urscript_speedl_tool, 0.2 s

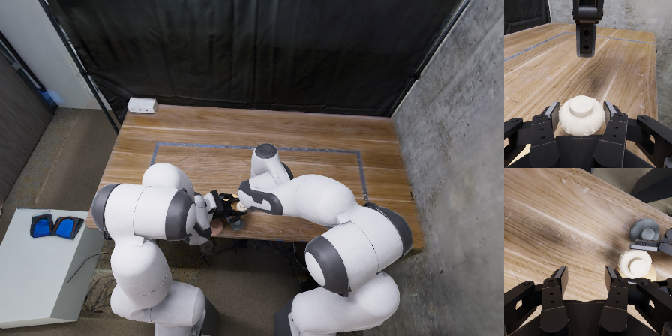R 62 1072 520, 0 100 2, -92 1 -38, 44. L -17 1132 493, 84 43 33, 37 -1 -93, 50. Camera 1215, 2 86 52, 100 -2 0

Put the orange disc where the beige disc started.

speedl(in_tool([-0.095, 0.142, 0.056, 0.00, 0.00, -0.10]), a=5) # right
rq_move(123) # right
speedl(in_tool([-0.091, -0.033, -0.206, 0.00, 0.00, 0.00]), a=5) # left
rq_move(226) # left
